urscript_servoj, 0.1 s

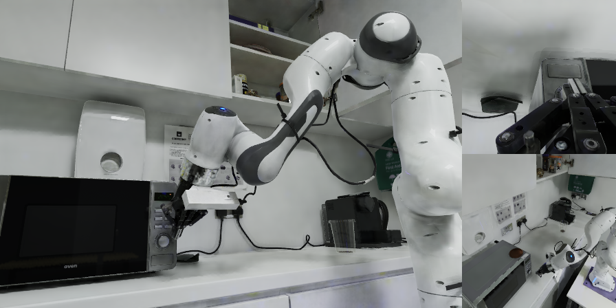R joints 46 -7 7 -138 -58 152 89, 375 438 108, 62 15 -77, -22 98 1, 0. Camera -349 605 119, 88 -40 26, -40 -91 -4
servoj([0.8024, -0.1221, 0.1286, -2.4102, -1.0046, 2.6613, 1.5513])
rq_move(254)

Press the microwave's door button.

servoj([0.7523, -0.0305, 0.1190, -2.4075, -1.3993, 2.8138, 1.7986])
rq_move(255)
